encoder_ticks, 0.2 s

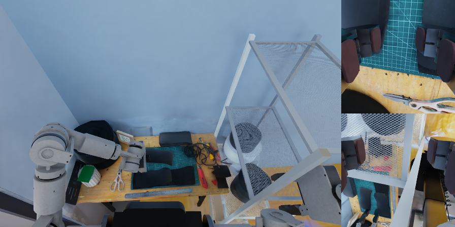R joints 125 64 78 95 -28 100 79, 172 -503 416, 27 1 -96, -96 -1 -27, 101. L joints -54 101 -154 110 53 52 -14, 468 125 45, 23 3 -97, -97 -7 -23, 65. Camera -45 -36 1195, 64 -1 -77, -1 -100 1
3471,2775,2938,3127,1731,3181,2950,101,1429,3197,291,3304,2653,2641,1891,65

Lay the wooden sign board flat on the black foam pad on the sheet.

3467,2776,2939,3124,1733,3180,2951,101,1413,3184,280,3306,2642,2652,1899,64
